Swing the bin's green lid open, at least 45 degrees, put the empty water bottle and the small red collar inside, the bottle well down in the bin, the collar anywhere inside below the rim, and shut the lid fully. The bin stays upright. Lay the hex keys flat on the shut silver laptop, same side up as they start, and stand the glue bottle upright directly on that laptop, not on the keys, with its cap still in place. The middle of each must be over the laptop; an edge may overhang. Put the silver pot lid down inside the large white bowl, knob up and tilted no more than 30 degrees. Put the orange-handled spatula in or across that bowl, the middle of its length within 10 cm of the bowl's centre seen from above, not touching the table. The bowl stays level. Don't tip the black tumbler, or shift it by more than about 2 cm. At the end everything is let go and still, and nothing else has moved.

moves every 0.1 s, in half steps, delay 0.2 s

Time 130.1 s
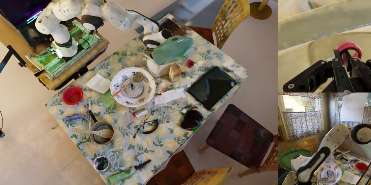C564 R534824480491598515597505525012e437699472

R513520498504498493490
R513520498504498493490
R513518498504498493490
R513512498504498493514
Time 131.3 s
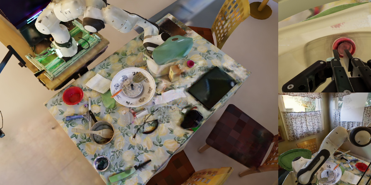C564 R535829479492598516597503525015e438702472

hold
R497500503
R496498502
R496498502
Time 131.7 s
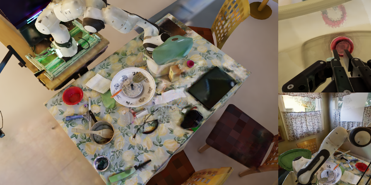C564 R536830479494598517597501526015e438702471

R496498502500500500508
R494498500500500500508
R494498500499500502506
R496498499
R496496499
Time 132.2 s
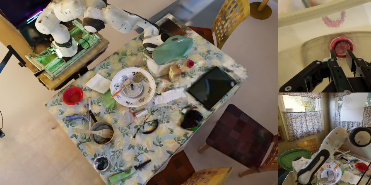C564 R536830480494598517597501526024e438702472

R497496500
R497496500
R498496499
R497496497
R497496497
R497496500
R497498500
R496498502
R497500500
hold
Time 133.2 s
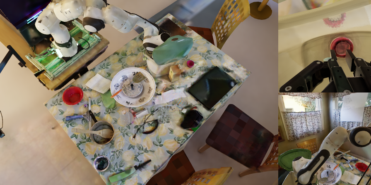C564 R536829479494598517597501526023e438702472

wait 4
R501468498
R501438498
R501396496
R500368497498500499500
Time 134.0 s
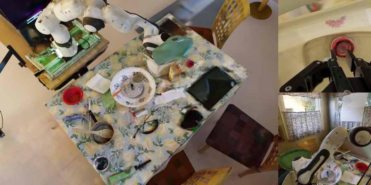C564 R536828479494598517597502526023e437701472

R496352499497500497500
R493348499494500498500
R487352502491500495500
R485358503488500495500
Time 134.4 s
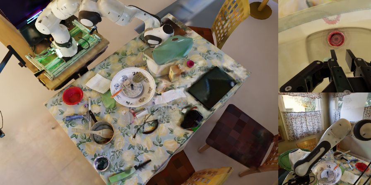C564 R538809478494599514597502526023e434691473

R470384493487502497500
R456404481484502497500
R440434462484502497500
R429454451484502497500
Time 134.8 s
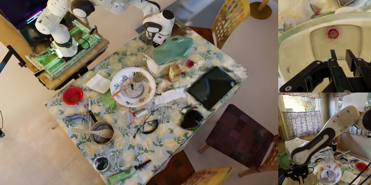C564 R537787477497600509597501525023e426679476

R420470443486504498500
R420478440485504496500
R421484439487502494505
R423488440485502493505
